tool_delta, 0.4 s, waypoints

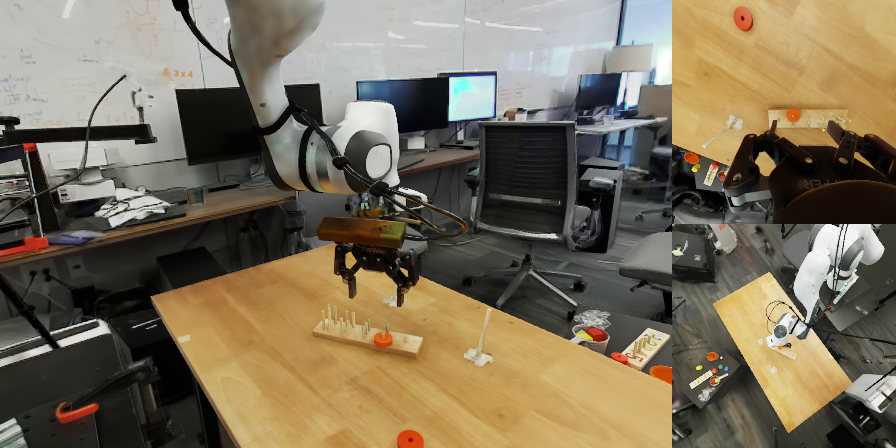R 54 358 663, 0 100 0, -91 0 42, 83. Camera 467, -2 30 95, 100 5 0

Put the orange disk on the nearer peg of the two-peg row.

done
